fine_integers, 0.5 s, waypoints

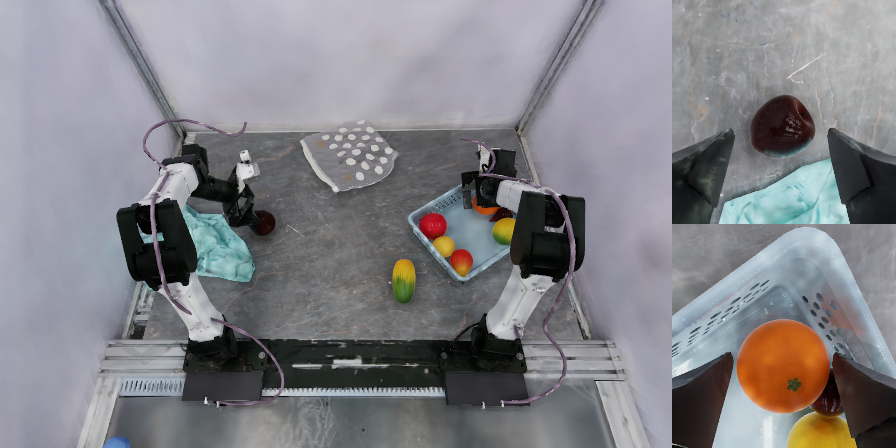R 435 -397 42, 58 -20 -79, -4 -98 21, 89. L 372 265 115, 21 -73 -65, -95 -31 5, 88. Camera -165 16 950, 50 2 -87, 0 -100 -3
43504,-39678,4161,27834,341,9016,8857,37154,26474,11516,19987,-14232,8846,8842

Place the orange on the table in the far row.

43723,-39920,3097,27862,70,9105,8900,37411,26459,14026,20012,-14493,9156,8876
